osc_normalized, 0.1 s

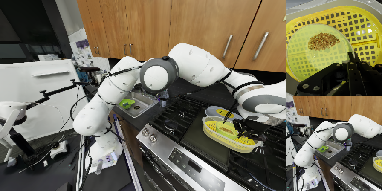R 654 -371 298, 14 17 -98, -3 -98 -17, 3. Camera 40 -426 753, 40 79 -47, 88 -47 -4

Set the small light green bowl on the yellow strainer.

[0.000, 0.000, 0.000, 0.005, 0.004, 0.005, 1.00]
